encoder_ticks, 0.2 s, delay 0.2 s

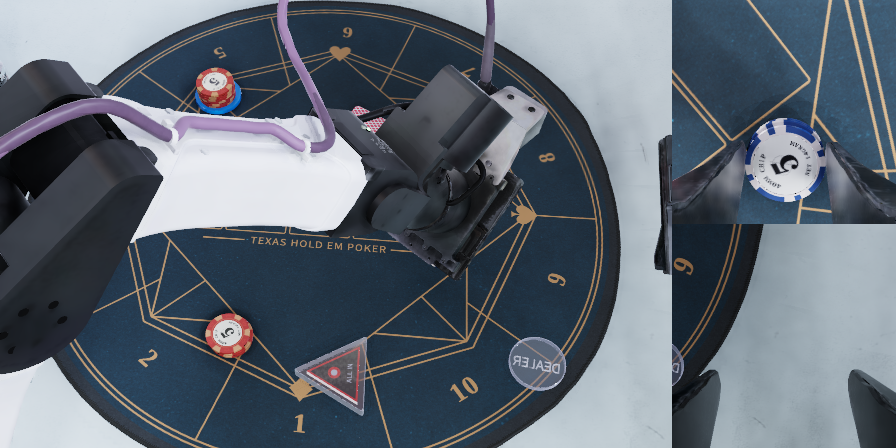R joints 9 66 48 -39 2 4, 265 -267 128, 55 5 -84, 8 -100 -2, 66. L joints -51 120 79 -12 -6 -7, 327 -71 38, 47 -41 -78, -65 -76 1, 39. Camera -127 16 731, 56 2 -83, 4 -100 0
2151,2799,2596,1602,2070,2097,66,1471,3408,2952,1909,1982,1963,39

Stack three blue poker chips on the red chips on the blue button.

2313,2827,2603,1626,2132,2177,67,1536,3346,2959,1880,1995,1978,0
